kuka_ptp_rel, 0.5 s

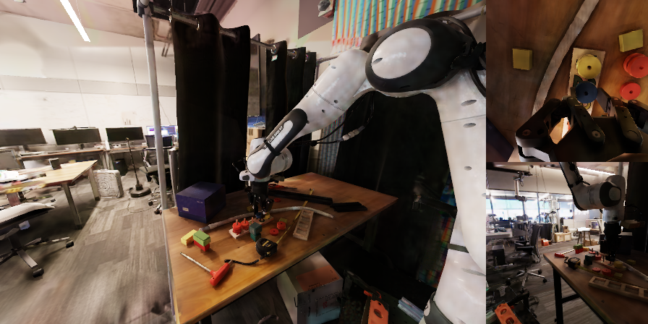R joints -3 17 0 -123 1 140 -92, 571 -29 46, 0 0 -100, -100 4 0, 36. Camera 135 471 457, 71 -66 -24, -69 -72 -3

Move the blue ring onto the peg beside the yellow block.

PTP_REL {A1 -0.04, A2 0.15, A3 0.01, A4 0.02, A5 0.00, A6 0.10, A7 -0.04}
GRIP(0.0)
